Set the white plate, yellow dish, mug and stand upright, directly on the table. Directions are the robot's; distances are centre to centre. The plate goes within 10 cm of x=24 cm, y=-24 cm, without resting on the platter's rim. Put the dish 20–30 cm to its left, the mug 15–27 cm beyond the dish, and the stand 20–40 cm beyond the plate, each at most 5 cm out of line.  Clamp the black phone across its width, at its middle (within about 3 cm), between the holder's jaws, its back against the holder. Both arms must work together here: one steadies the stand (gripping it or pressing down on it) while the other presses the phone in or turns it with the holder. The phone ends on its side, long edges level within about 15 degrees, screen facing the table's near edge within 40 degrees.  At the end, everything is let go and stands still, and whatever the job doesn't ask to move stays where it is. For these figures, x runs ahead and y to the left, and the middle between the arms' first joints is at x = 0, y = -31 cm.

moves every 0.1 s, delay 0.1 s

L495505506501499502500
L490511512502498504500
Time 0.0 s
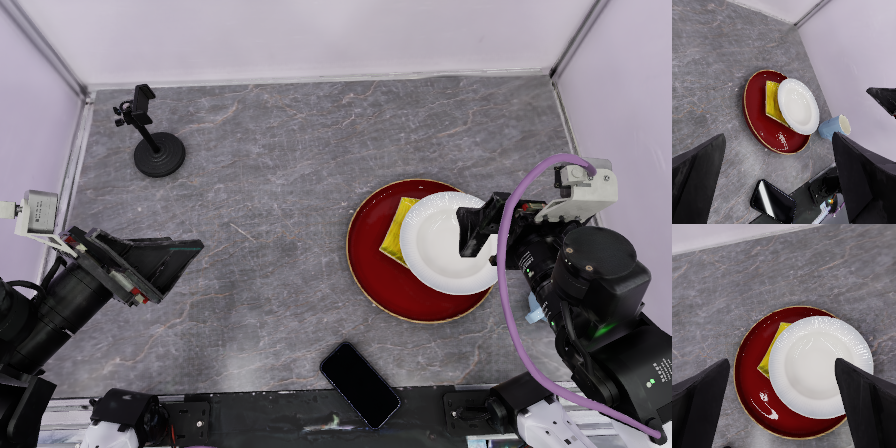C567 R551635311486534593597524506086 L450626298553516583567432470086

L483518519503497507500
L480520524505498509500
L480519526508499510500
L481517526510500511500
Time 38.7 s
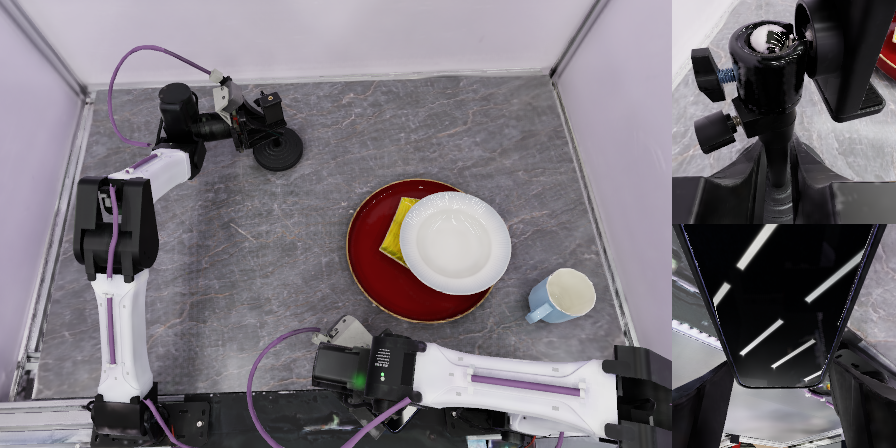C567 R522694251501600500572499569076 L470689385597505523523500403016

hold
R497497510504498499490
R495494519508496498490
R492490532514493496490
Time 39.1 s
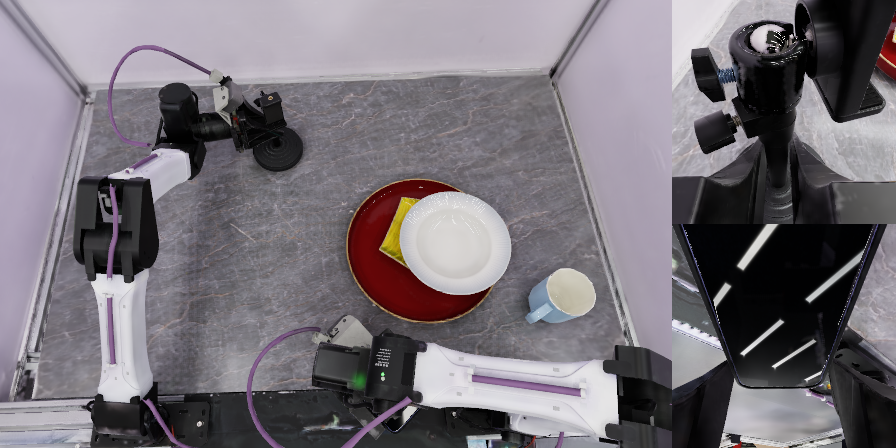C567 R521693252500600501572499569076 L470689385597505523523500403016

R492491542519490494490
R495492548521489491490
R497492551523488490490
R497490552524487490490
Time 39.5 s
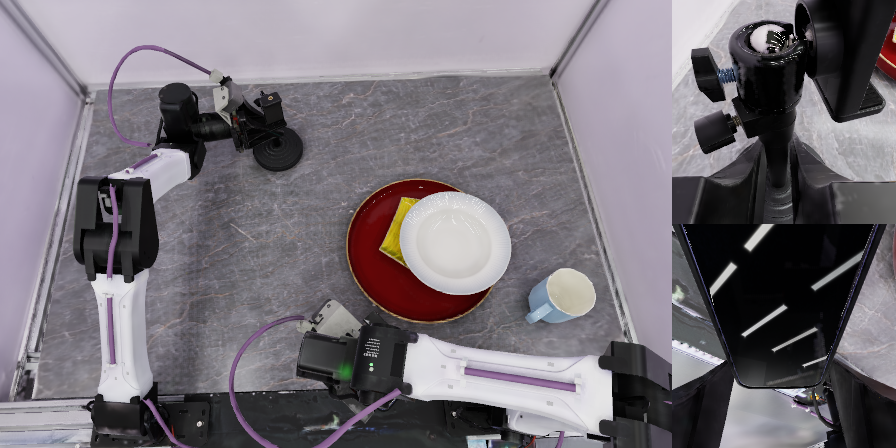C567 R516689262500599517567487573076 L470689385597505523523500403016

R496489553525487490490
R495488554525487489490
R494488556525487489490
R493487557526487489490
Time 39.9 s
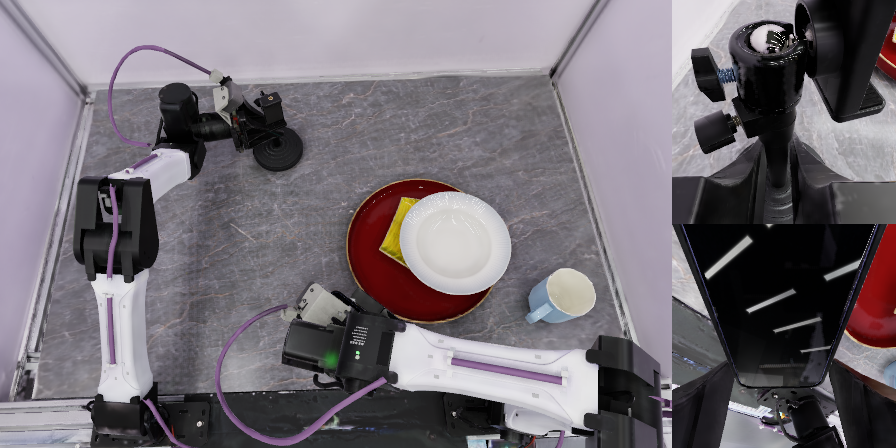C567 R514685275503594535558470576076 L470689385597505523523500403016

R493486557527487490490
R489484558528487491490
R487483559528487492490
R485482560529487493490
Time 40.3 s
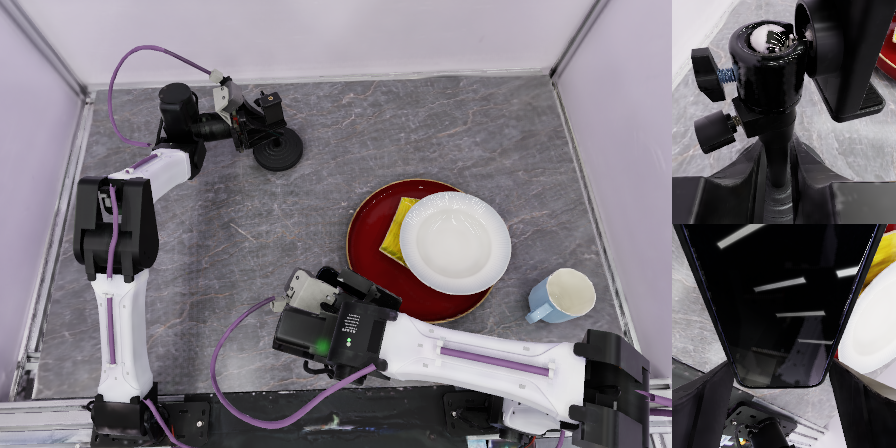C567 R512682287503585553547452574076 L470689385597505523523500403016

R484481561529488493490
R484480560530488493490
R485481559530489492490
R486482558530489491490
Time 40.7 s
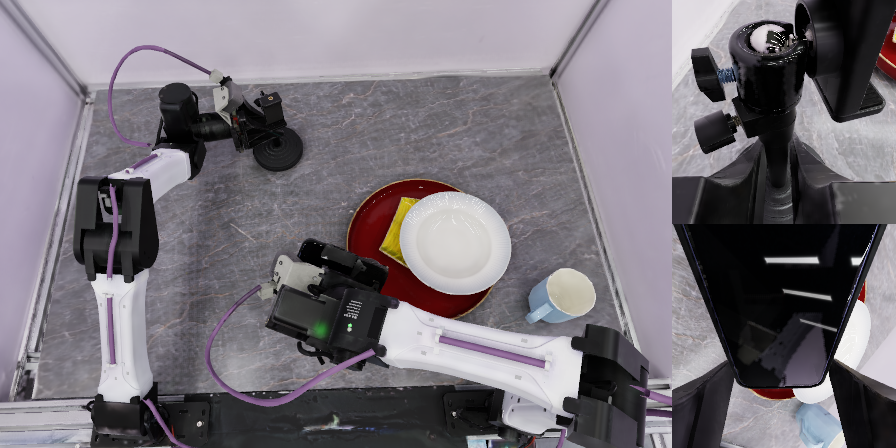C567 R507677301497572569537437568076 L470689385597505523523500403016

R488483557529490491490
R487481557530490492490
R486479556530491493490
R485477555530491494490
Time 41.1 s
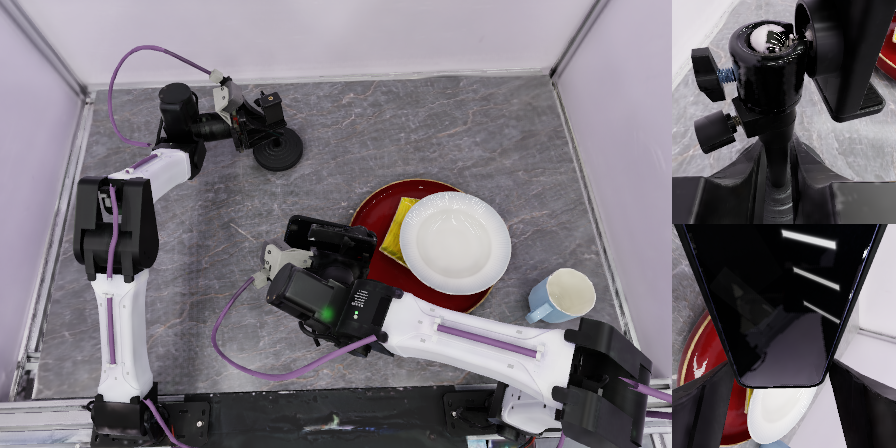C567 R504674315491558581524422558076 L470689385597505523523500403016

R484474555531491495490
R484473554531492496490
R485471553531492497490
R484469551530492498490
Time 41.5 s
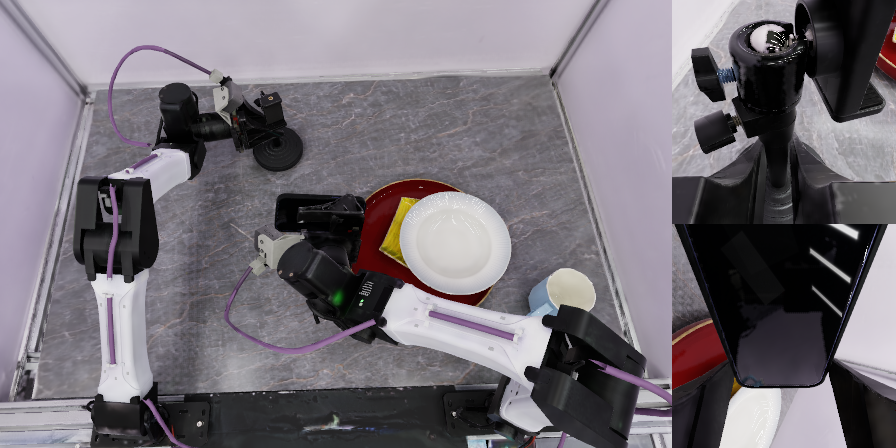C567 R500671329485540590512410542076 L470689385597505523523500403016

R483468549530490499490
R482467548529489500490
R482467546529488501490
R483466544529487501490
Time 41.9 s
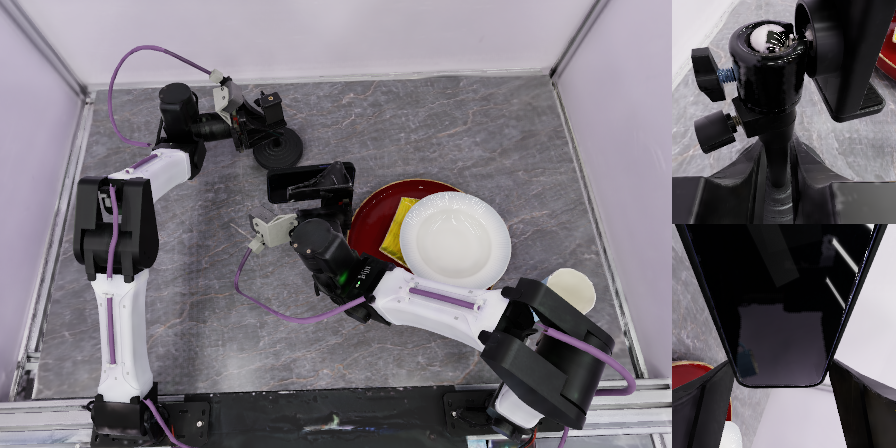C567 R496668343478523595504403524076 L470689385597505523523500403016

R483462543530487502490
R481457543531487503490
R479452543533487505490
R478452540531488507490
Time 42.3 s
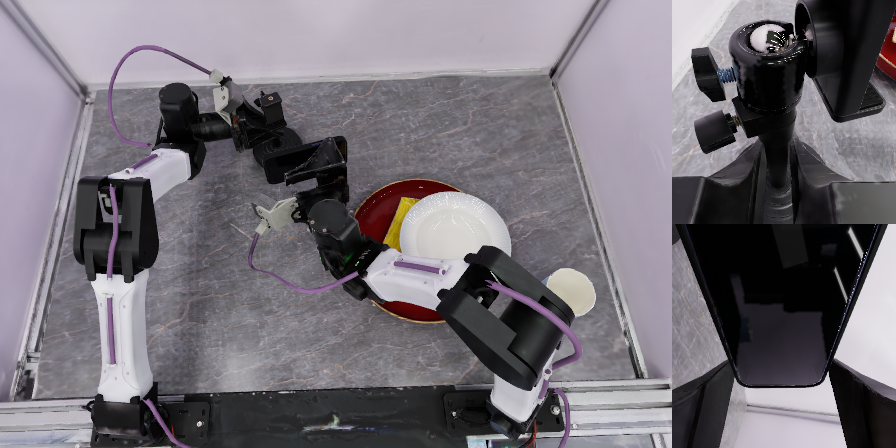C567 R492668357469509594496400509076 L470689385597505523523500403016

R480457532528490508490
R483462524525492508490
R488465513521494508490
R491469509518496508490
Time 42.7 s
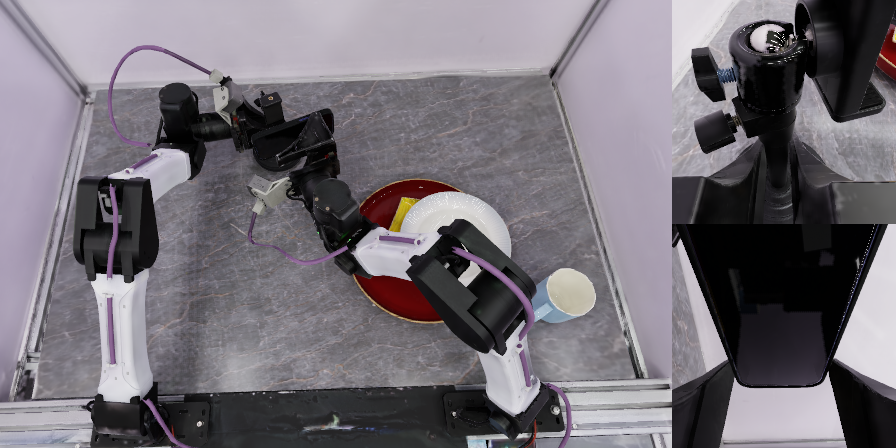C567 R487666367461496592497400495076 L470689385597505523523500403016

R494471507516497509490
R495472509516498510490
R496475508515499509490
R498477507514499509490
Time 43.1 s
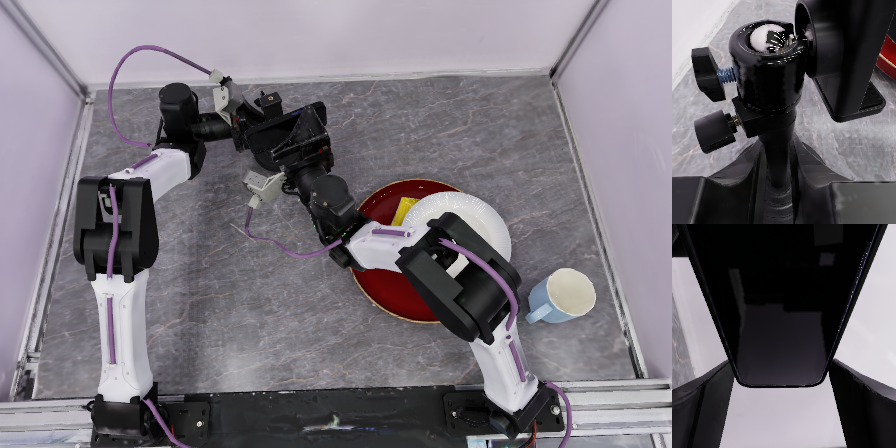C567 R484665371460492591499400491076 L470689385597505523523500403016

R498477506514499508490
R498476506514499509490
R499475505514499509490
R500474502513499508490
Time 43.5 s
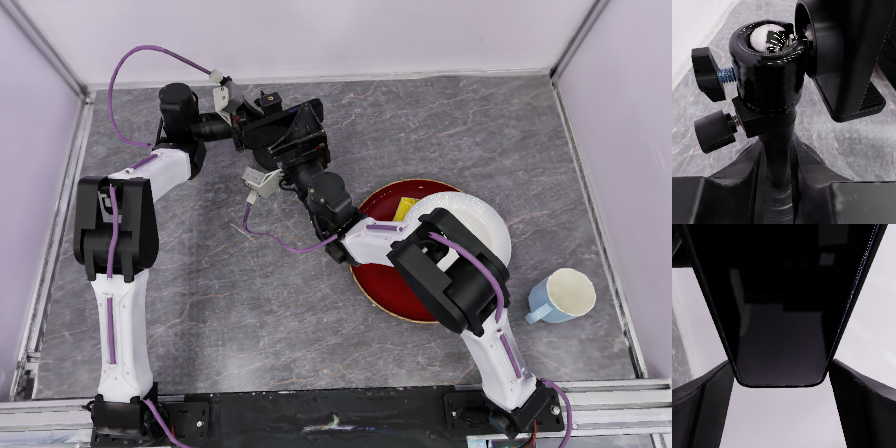C567 R483667373460490591500401489076 L470689385597505523523500403016

R502474499512499508490
R502473498512499508490
R502473498512499508490
R502473498512499508490
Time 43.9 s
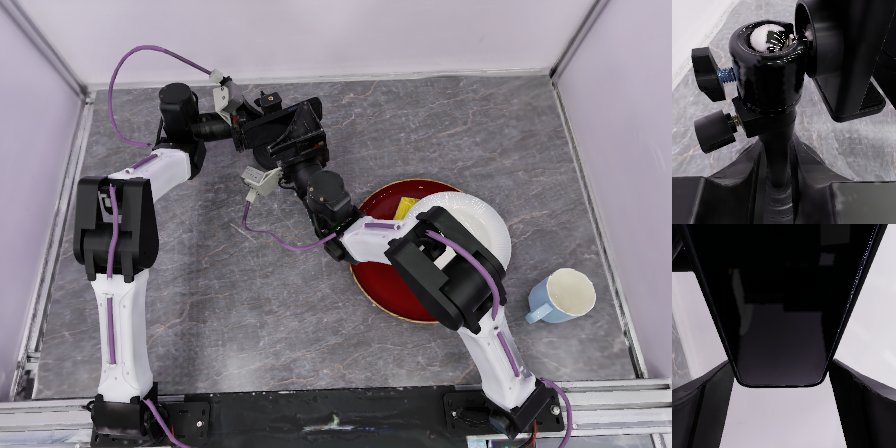C567 R483667374459489591500401488076 L470689385597505523523500403016

R503474497511500508490
R503477497510500507490
R503480496508500506490
R503484497507500505490
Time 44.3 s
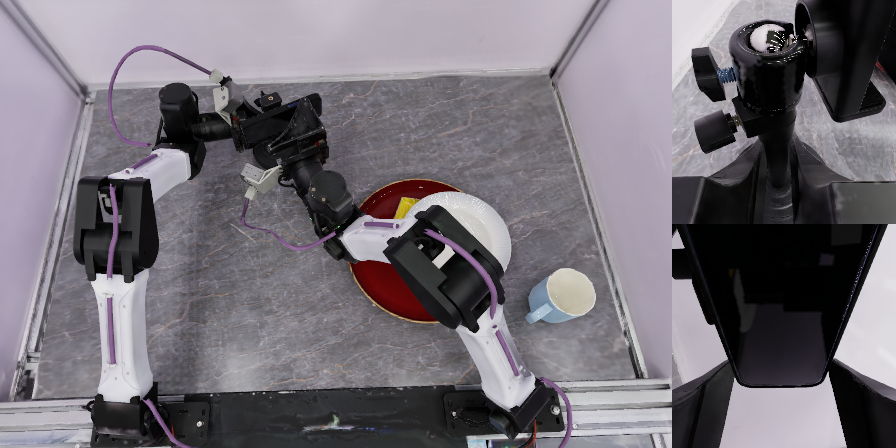C567 R483663374459483590503402483076 L470689385597505523523500403016

R502488497505500504490
R502492498503500503490
R501497499
hold
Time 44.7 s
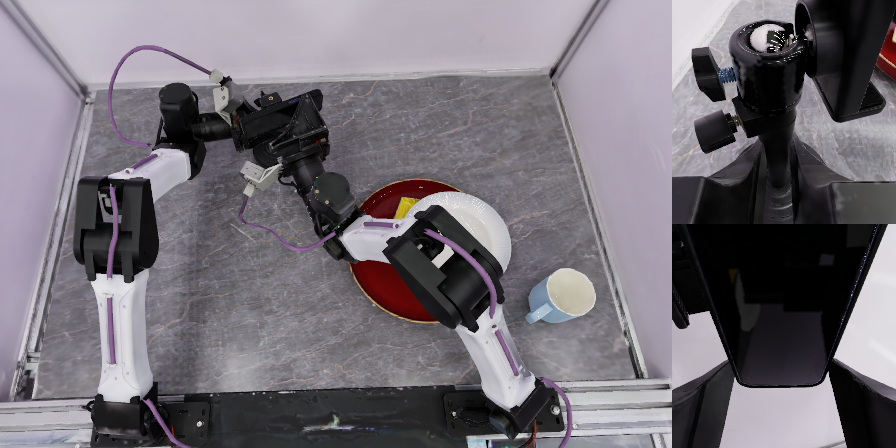C567 R483660373460477589508403478076 L470689385597505523523500403016

R500502500
R500503501
R500503501
R500503501
R500503500
R500503500
R499503500
R499503500
R498504504
R497505508
R495507513499501499490
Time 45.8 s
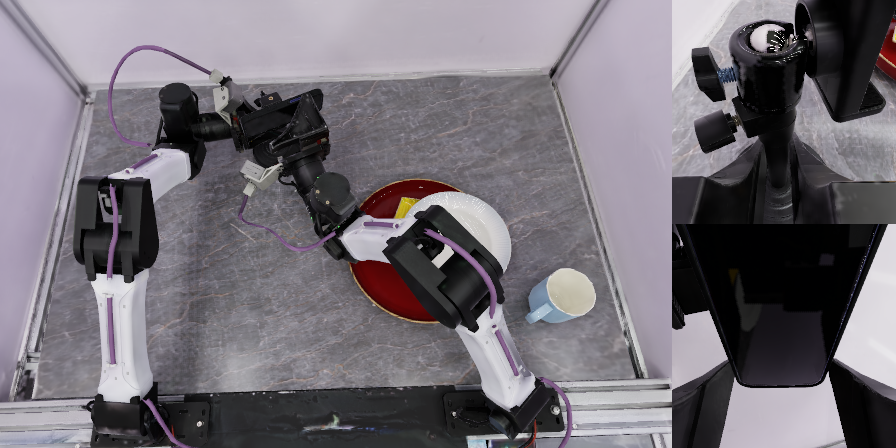C567 R483660374460477589508403478076 L470689385597505523523500403016

R494509516
R495509512
R497508507
R498509502
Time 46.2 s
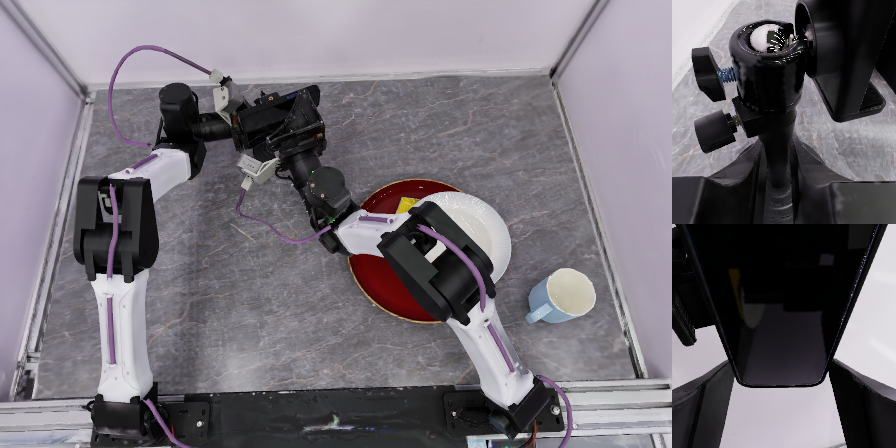C567 R482663377461477589507403478076 L470689385597505523523500403016

R498508501
R499509500
R499509499
R499509499
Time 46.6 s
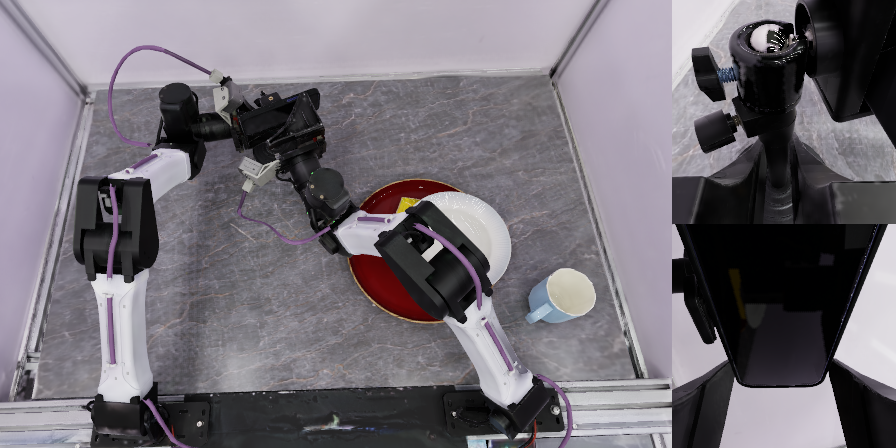C567 R482665378461478589507403478076 L470689385597505523523500403016

R499512499
R499514499
R499517499
R499516499
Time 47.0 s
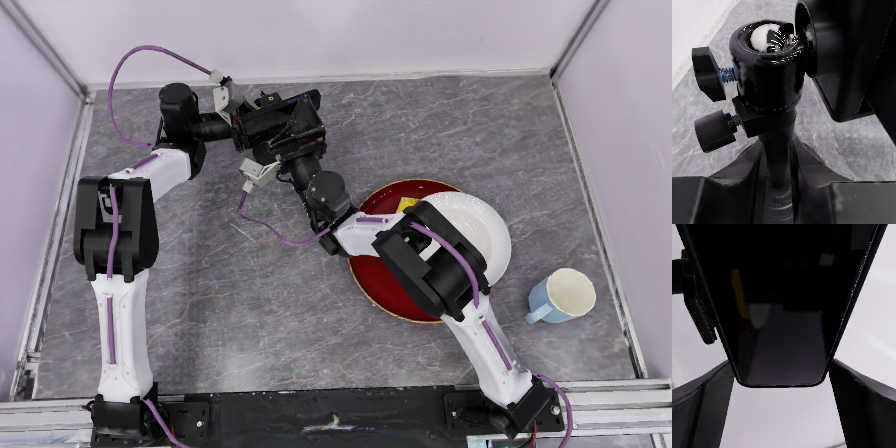C567 R482665377462475589509403476076 L470689385597505523523500403016

R499516499
R499516500498500498490
R498516500497500498490
R498516500497500497490
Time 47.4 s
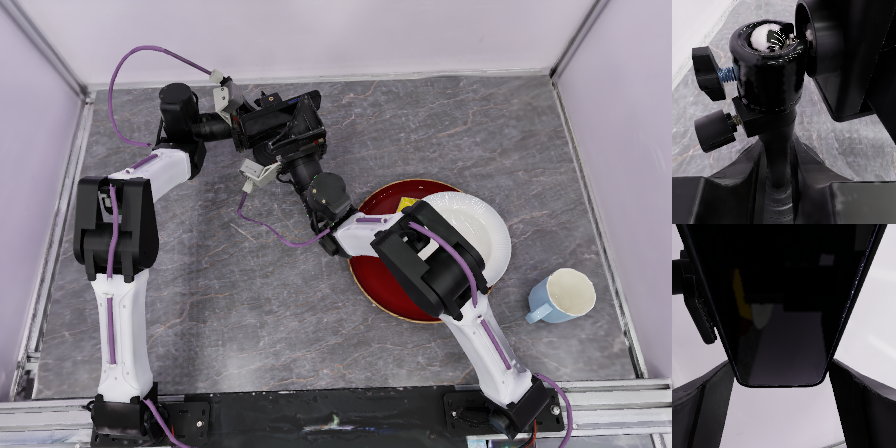C567 R482665377462473588510404475076 L470689385597505523523500403016

R498516500497500497490
R498516500497500497490
R499515500497501497490
R499515501496501497490
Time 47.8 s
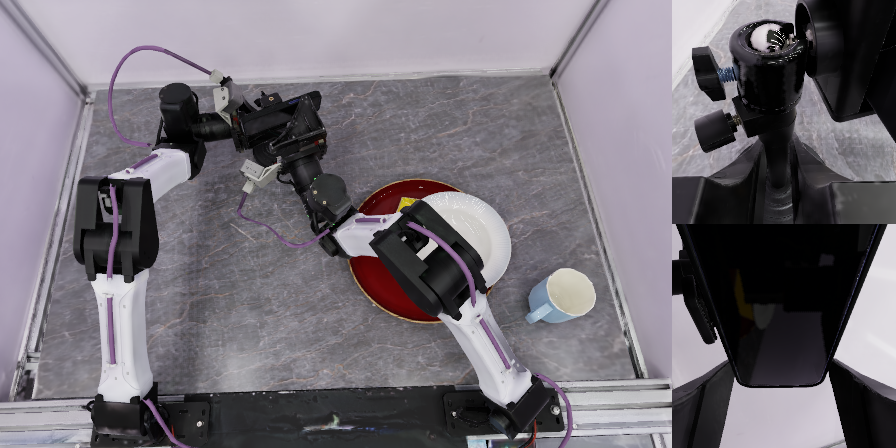C567 R482665377462472588510404474076 L470689385597505523523500403016

R499515501496501496490
R500514502496501496490
R500514502496501496490
R500514502496501496490
R500513501496501497490
R499513501496501497490
R499513501496500497490
R499513501496500497490
R499512501497500497490
R500511501497500497490
R500511501497500497490
R500511501497500497490
R499511501497500497490
R499511501497500497490
R499510501497500497490
R500510501497500498490
R499510501497500498490
R499510501497500498490
R499509501497500498490
R500509501497500498490
R500508501
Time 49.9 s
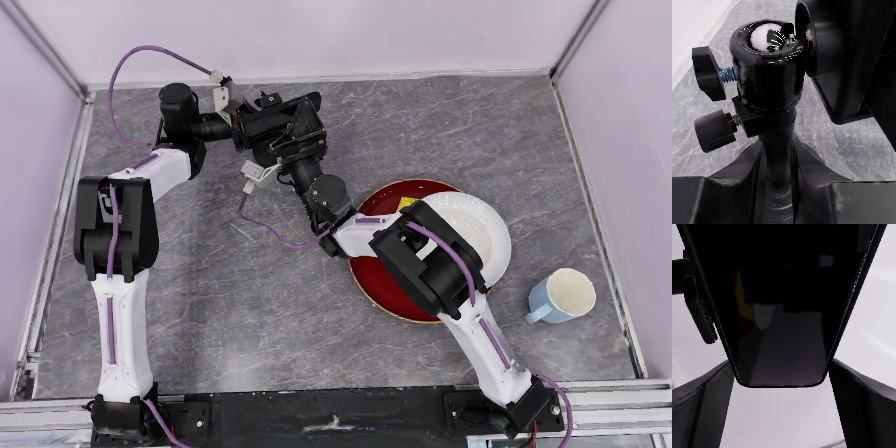C567 R482666377462473588509404475076 L470689385597505523523500403016

R500507501
R500506500
R500504500
R500502500
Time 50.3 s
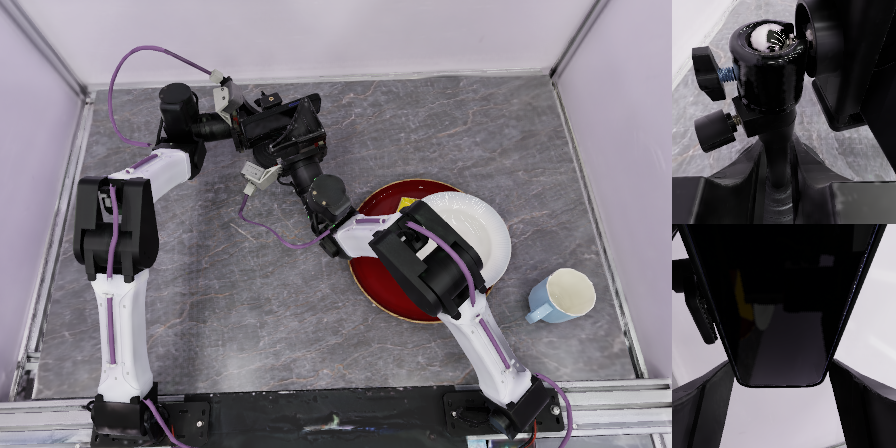C567 R482667377461476589508403477076 L470689385597505523523500403016

hold
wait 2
R500502500
R500505499
R500508499499500499490
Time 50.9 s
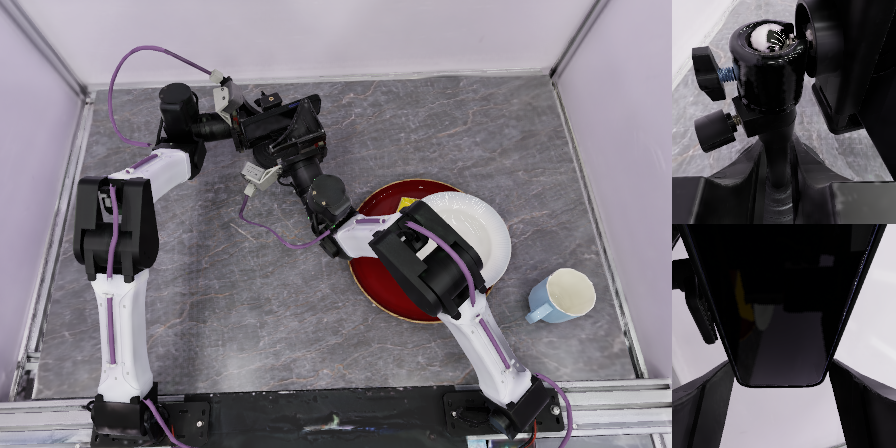C567 R482668377461476589508403477076 L470689385597505523523500403016

R500509499
R501508499
R501508499499500500490
R501509499
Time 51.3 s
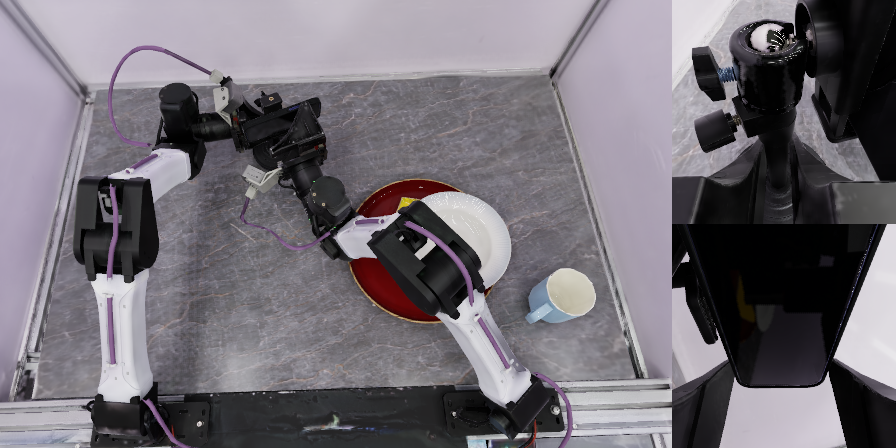C567 R482671377461478589507402479076 L470689385597505523523500403016

R501508499
R501505499
R501502499
hold
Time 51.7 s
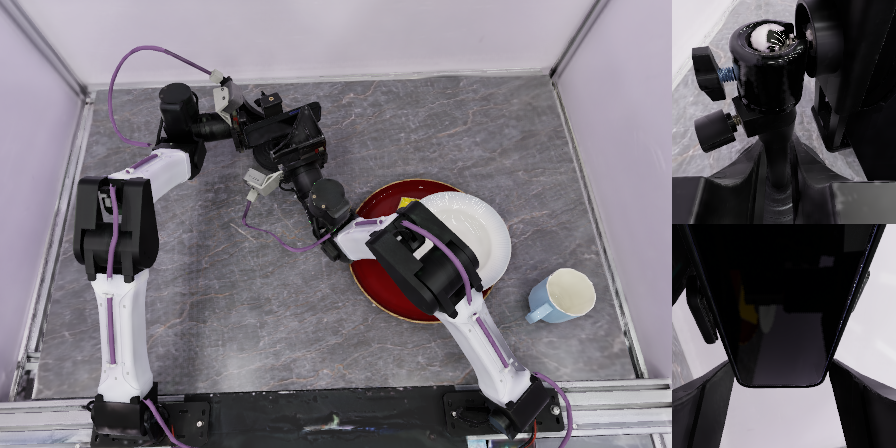C567 R482673377460480590506402480076 L470689385597505523523500403016

R501498499
R501498499
R501498499
R501498499
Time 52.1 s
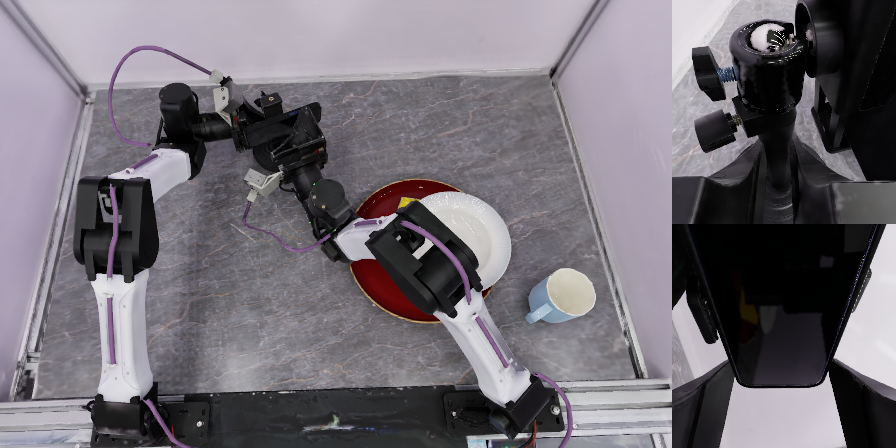C567 R482673377460479589506402480076 L470689385597505523523500403016

R501497500
R501497500
R501498500
R501498499
R501497499
R501497500
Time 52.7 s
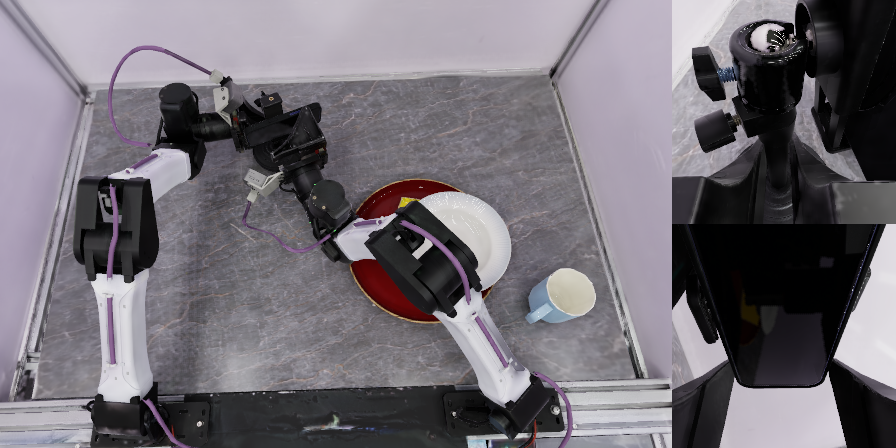C567 R482673377460479589506402480076 L470689385597505523523500403016

R501497500
R500498501497500499490
R500498502494500498490
R499498503490500496490
R498498504486500494490
R497499505484500493490
R497499506483499493490
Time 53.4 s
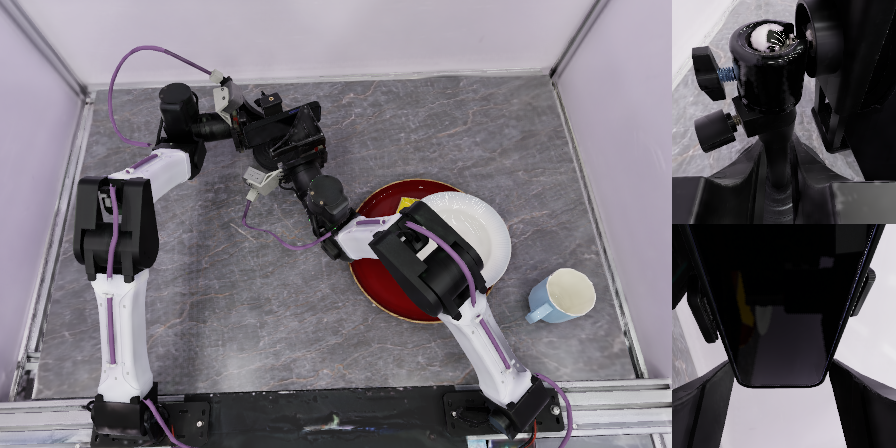C567 R482673378460488591503401488076 L470689385597505523523500403016

R497499506483499493490
R497499506483499493490
R496499505483498493490
R496498505483498492490
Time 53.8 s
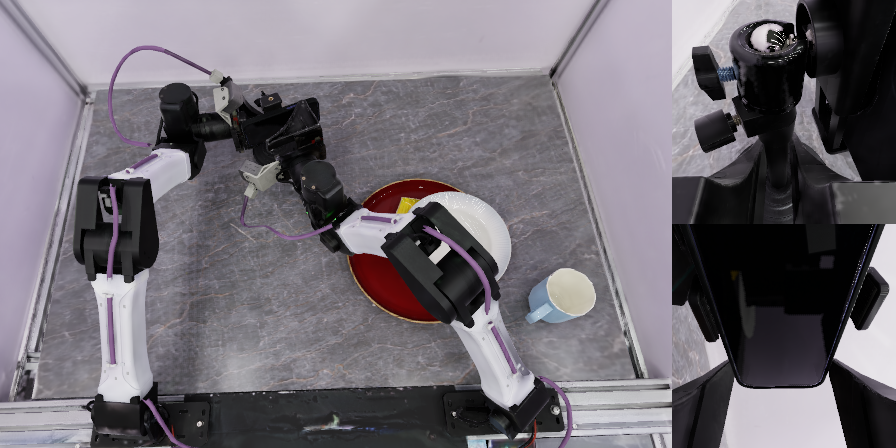C567 R481674379460502591497400501076 L470689385597505523523500403016

R497494504489498494490
R499489503495498497490
R500489501
R500489501
